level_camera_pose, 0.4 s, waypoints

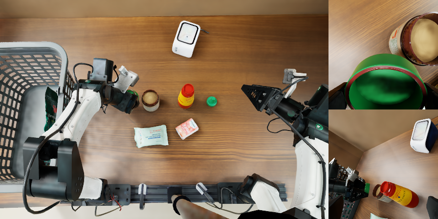R 258 648 273, -71 26 66, 58 75 33, 90. L -130 810 299, 35 91 23, 82 -18 -55, 68. Camera 908, 0 95 31, 100 0 0
R564662318429526566558575533090 L468702325535591523582482445068

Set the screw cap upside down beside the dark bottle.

R565663319429526566558575532090 L461711327509599507592494461057
